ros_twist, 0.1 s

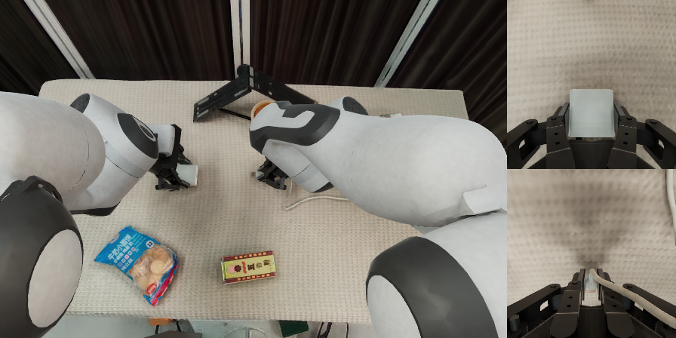R 491 -18 33, -5 46 -89, -100 -8 1, 14. L 479 181 24, 0 -43 -90, -100 -3 2, 47. Camera 177 -4 869, 36 2 -93, 6 -100 1

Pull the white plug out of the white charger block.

right_twist: {linear: {x: -0.002, y: 0.003, z: 0.000}, angular: {x: -0.02, y: -0.01, z: -0.02}}
right_gripper: {position: 0.000}
left_twist: {linear: {x: 0.000, y: 0.000, z: 0.000}, angular: {x: -0.01, y: 0.05, z: 0.00}}
left_gripper: {position: 0.006}
